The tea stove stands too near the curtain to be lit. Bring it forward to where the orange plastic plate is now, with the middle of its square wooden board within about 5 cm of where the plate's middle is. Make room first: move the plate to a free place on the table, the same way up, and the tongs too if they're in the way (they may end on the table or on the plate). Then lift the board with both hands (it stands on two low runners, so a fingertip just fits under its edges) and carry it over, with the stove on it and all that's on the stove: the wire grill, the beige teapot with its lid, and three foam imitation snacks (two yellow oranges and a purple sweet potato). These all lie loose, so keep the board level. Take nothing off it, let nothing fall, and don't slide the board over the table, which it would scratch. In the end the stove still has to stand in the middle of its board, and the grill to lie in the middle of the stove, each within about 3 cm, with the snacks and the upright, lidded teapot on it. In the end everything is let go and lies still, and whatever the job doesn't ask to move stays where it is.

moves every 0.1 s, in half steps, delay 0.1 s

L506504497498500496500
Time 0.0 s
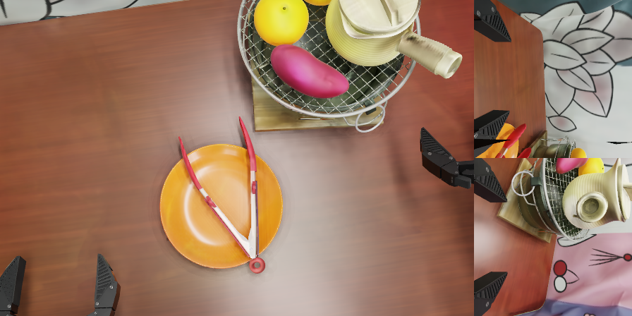C580 R574696304466560572591501543108e589680180 L435699257497529596600501503108e446644119

L513506493497500492500
L532516486492498483488e463478493
L547520481489496475488e451470492
L561522477485500470480
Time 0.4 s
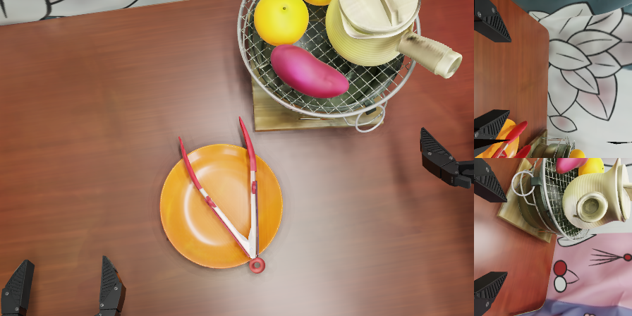C580 R574696304466560572591501543108e589680180 L439701255498532595600492505104e443642119

L561522477484498466485
L555518478484496466481e464480500
L551518480484496466487e449484502
L553516482486500466482
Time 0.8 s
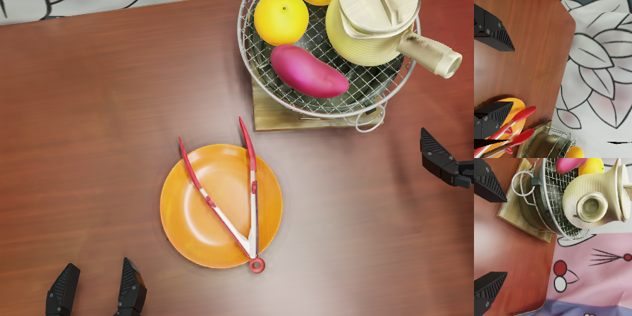C580 R574696304466560572591501543108e589680180 L450706250504543590595470510083e437638118

L546514483486498466487
L540512485484498466483e471494505
L536510486484498466488e463496506
L533508490486498468484
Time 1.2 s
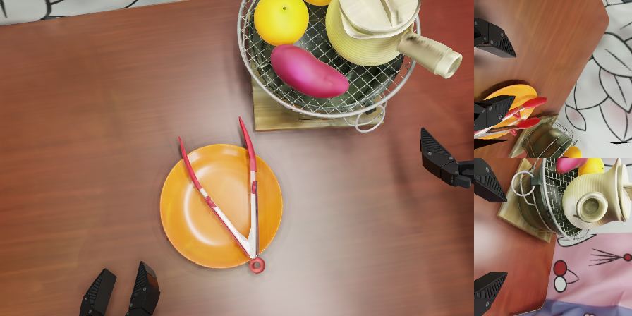C580 R574696304466560572591501543108e589680180 L459710246516551584582446517062e432636119

L529508489486496468488
L523506493487496470486
L519504494489498475490e475502507
L514502498491498477489e473502509
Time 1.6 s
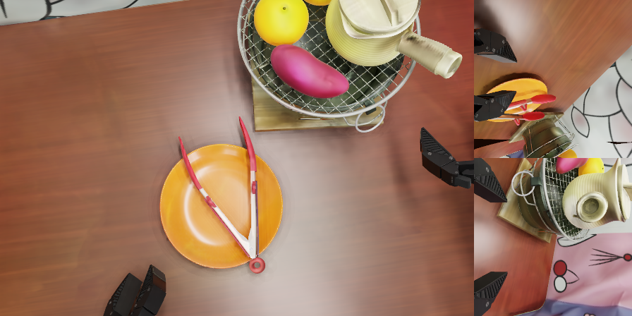C580 R574696304466560572591501543108e589680180 L464713244526555579568431526047e428636119

L512500499490500479492
L512502497489498476487
L514502498487498472490
L518506498487498470485
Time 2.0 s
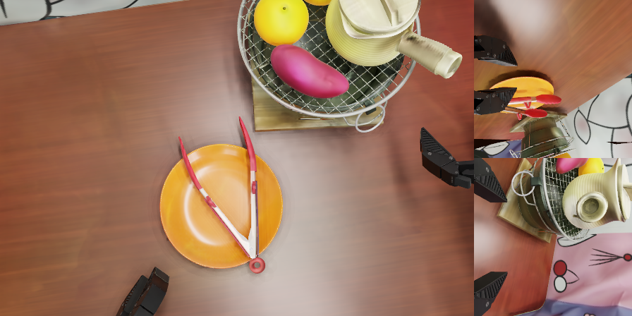C580 R574696304466560572591501543108e589680180 L467713243534556575555423533036e424637121

L518510500487498470489
L516518500487498474485
L512518501490498481489
L510516501492498485493
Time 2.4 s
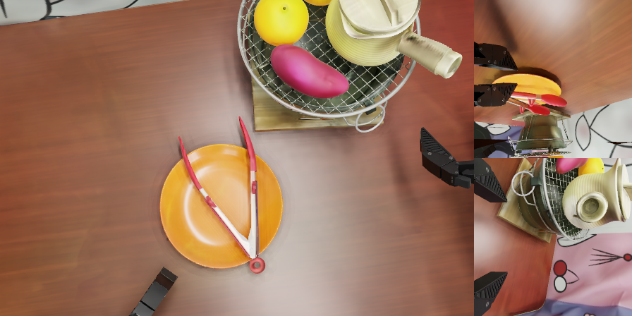C580 R574696304466560572591501543108e589680180 L472715243545554571535416541018e421640123

L506514499495500491500
L504512502
L505514505496500498500
L507514505
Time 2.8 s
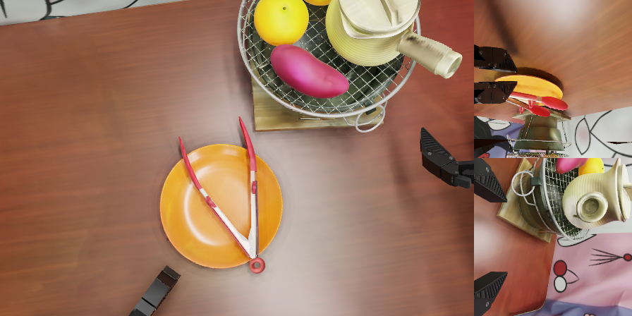C580 R574696304466560572591501543108e589680180 L473717244547554570531416544016e420643125

L507512505
L504510500
L500506498
L500504498
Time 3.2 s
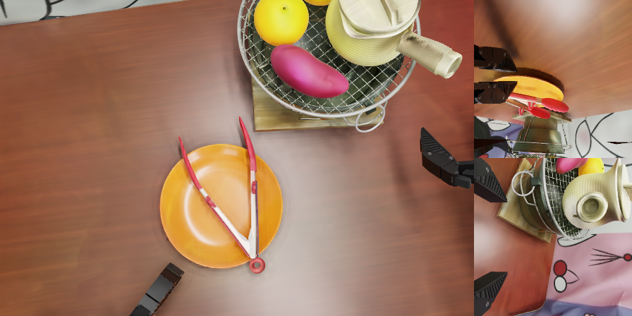C580 R574696304466560572591501543108e589680180 L474718245547554570531416544016e420645125

L500504498
L500504498
L500504498
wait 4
L505506509500500498500
L510512515
L517516524
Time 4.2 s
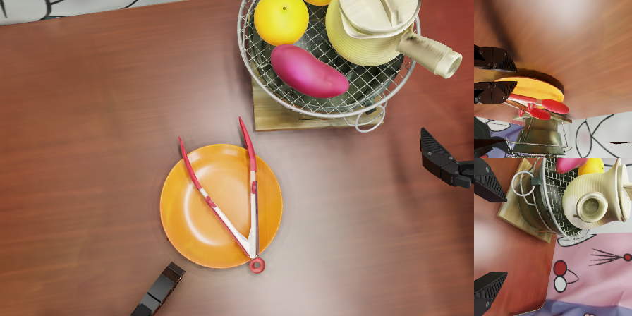C580 R574696304466560572591501543108e589680180 L475720246548554569531416544016e421648126

L520518531
L519514530
L515510526
L514508520
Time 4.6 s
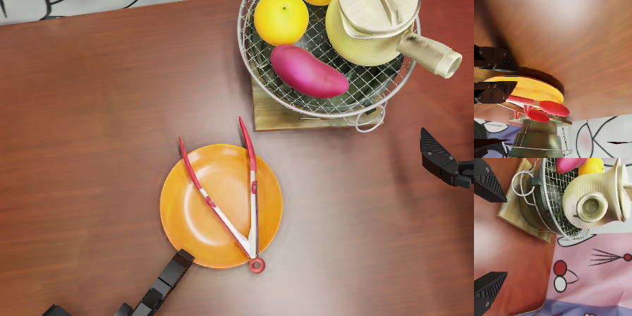C580 R574696304466560572591501543108e589680180 L478723251548554569531416544016e423655129

L512508518
L507504509500500498483
L502500502500500500483
L500500500500500500489
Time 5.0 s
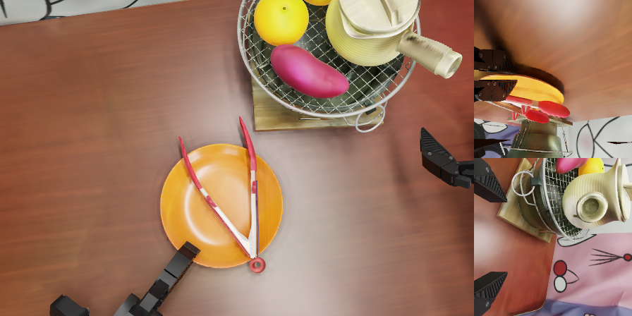C580 R574696304466560572591501543108e589680180 L480724253548554569530416544008e424658131

L500498502500500500496
L502496502
L502496502
L500488500
L500478500
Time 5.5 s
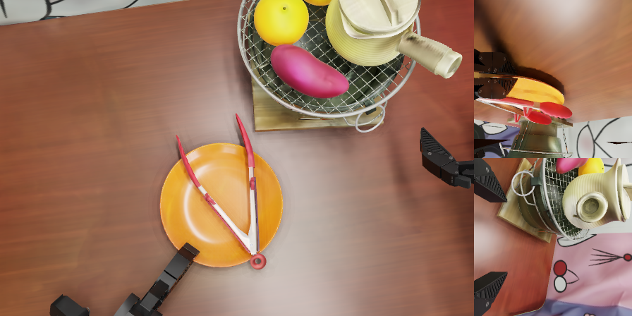C580 R574696304466560572591501543108e589680180 L480724253548555569531416545005e424658131

L500464500
L500452502
L498456502
L498464504
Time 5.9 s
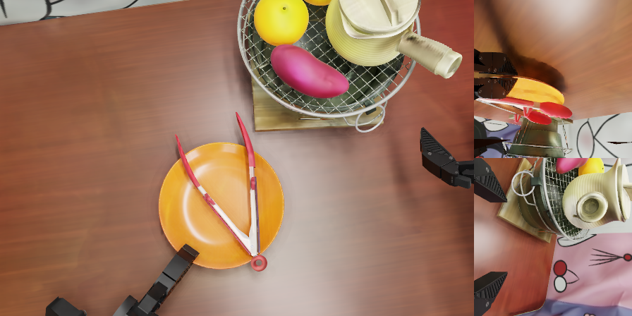C580 R574696304466560572591501543108e589680180 L480718253548555569531416545005e424656130

L498478504
L500488504
L500492502
L500492502
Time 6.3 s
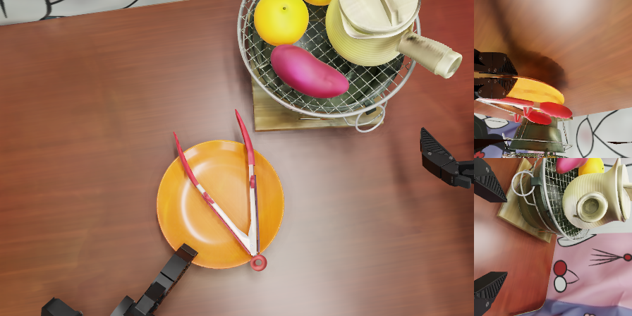C580 R574696304466560572591501543108e589680180 L479716253548555569531416545005e423655129

L500492502
L500492502
L500496502
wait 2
L491498507500496500496
L485498510500494500496
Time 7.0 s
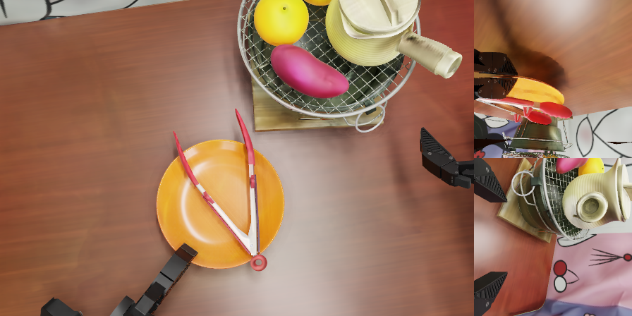C580 R574696304466560572591501543108e589680180 L479715253547554569530416545005e423655129

L467500520500488498496
L454502529500484498496
L441504537500480502496
L435510537500478502496
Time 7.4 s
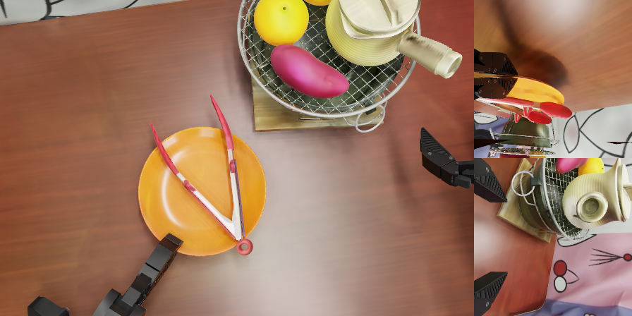C580 R574696304466560572591501543108e589680180 L472714258542554573526416547005e425656129

L440508533500478500496
L440510533498478500496
L437510535498478500496
L433510538500478502496
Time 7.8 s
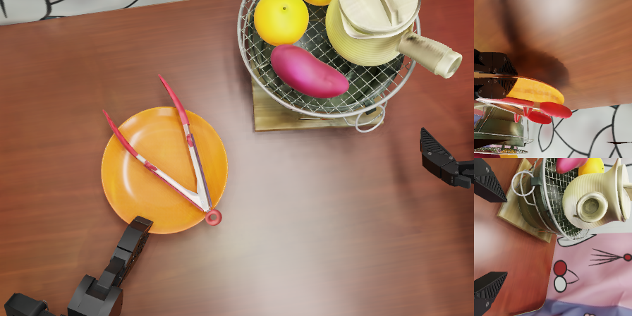C580 R574696304466560572591501543108e589680180 L460715265530554579518416550005e428659130

L457510523500486502496
L459508523498486500496e494516515
L446510530498480500496e494522519
L437508539500478500496
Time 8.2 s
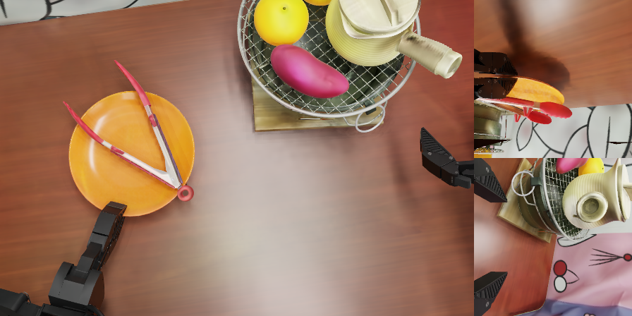C580 R574696304466560572591501543108e589680180 L449715271519554582512416552005e430663133

L463510522498486500496
L459508523498486500496
L446508532498480500496e499526526
L433506540500476500496e496532534
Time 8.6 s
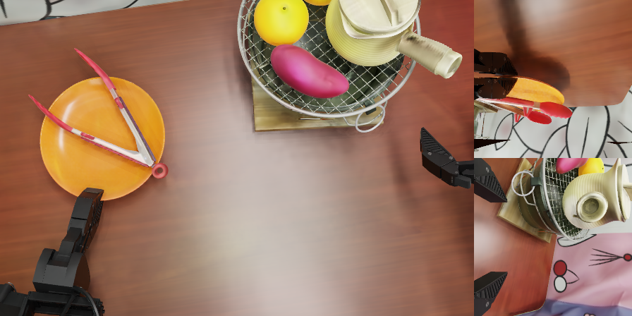C580 R574696304466560572591501543108e589680180 L440715277509554584505416554005e431668136

L465508524500488500496
L463510524500488500496
L446512530498482500496
L439508535498478500496
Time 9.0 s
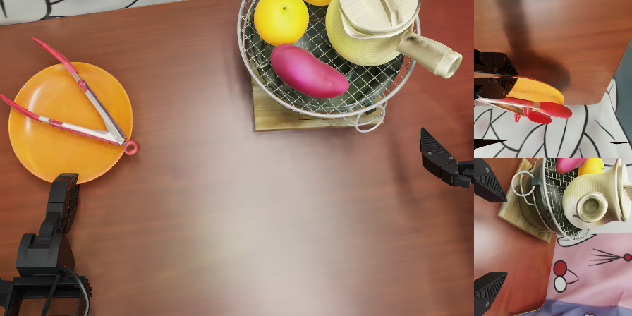C580 R574696304466560572591501543108e589680180 L428716284498554584498416554005e430673142

L463504522500488500496e483516526
L476516515500492500496e475508521
L478528514498492502496
L478528515498492500496
